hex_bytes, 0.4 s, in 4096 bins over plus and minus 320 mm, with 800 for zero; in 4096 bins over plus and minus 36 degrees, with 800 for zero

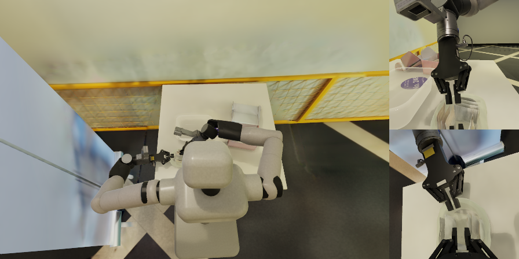R -106 1202 460, -62 76 -18, 14 34 93, 11. L -163 1224 447, 97 17 19, 19 1 -98, 7. Camera 1290, -2 89 46, 100 2 0

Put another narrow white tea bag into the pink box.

7FF8067FE80F7FA804D8B800800800800800800E65
